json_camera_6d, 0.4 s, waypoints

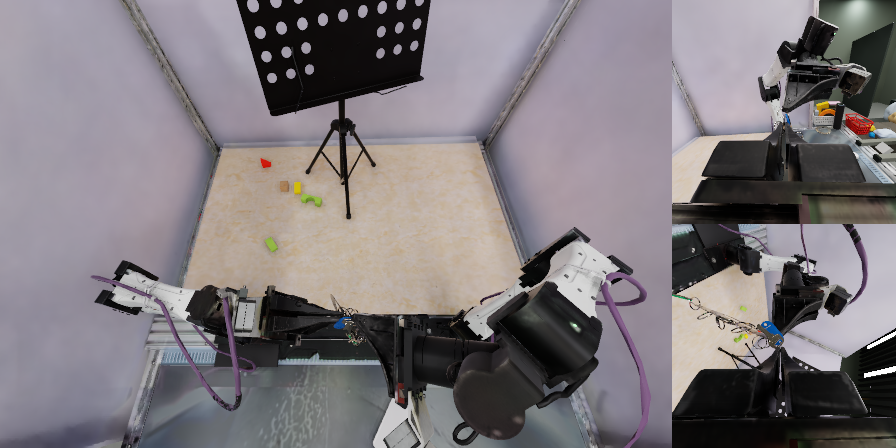R 39 155 418, -86 10 49, -50 -36 -79, 2. L -1 152 446, 87 -20 -45, -2 90 -43, 2. Camera 860, -4 -48 -87
{"right": {"position": [0.039, 0.155, 0.418], "rotation": [-0.099, 0.926, -0.363, -0.495, -0.363, -0.789], "gripper": 0.002}, "left": {"position": [-0.001, 0.152, 0.446], "rotation": [-0.494, -0.385, -0.779, -0.019, 0.901, -0.433], "gripper": 0.002}}

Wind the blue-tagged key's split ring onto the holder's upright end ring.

{"right": {"position": [0.038, 0.149, 0.427], "rotation": [-0.225, 0.946, -0.232, -0.491, -0.316, -0.812], "gripper": 0.000}, "left": {"position": [0.000, 0.145, 0.455], "rotation": [-0.475, -0.330, -0.815, 0.120, 0.894, -0.432], "gripper": 0.000}}
